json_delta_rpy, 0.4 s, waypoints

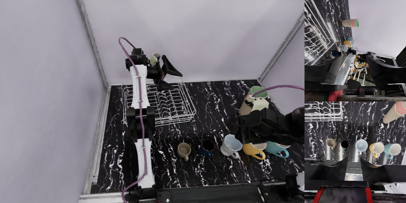R 171 -81 268, 63 5 -77, 9 -100 1, 45. L 435 157 322, 16 -94 -31, -6 -32 95, 88. Camera -115 290 836, 64 -3 -77, -5 -100 0

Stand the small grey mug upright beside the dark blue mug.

{"done": true}
